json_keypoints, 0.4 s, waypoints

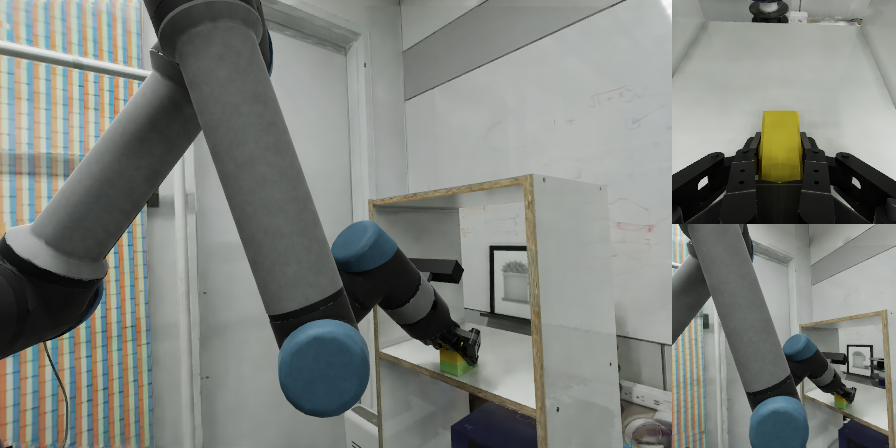R 638 -116 26, 74 5 -67, 6 -100 0, 30. Camera 160 -462 235, 57 82 3, 82 -57 -4
{"arm": {"points": [549.5, -121.6, 106.4, 636.9, -91.3, 26.0, 640.1, -141.0, 26.2]}}

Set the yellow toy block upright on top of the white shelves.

{"arm": {"points": [524.1, -122.7, 171.3, 612.4, -107.1, 90.9, 613.7, -127.2, 90.9]}}
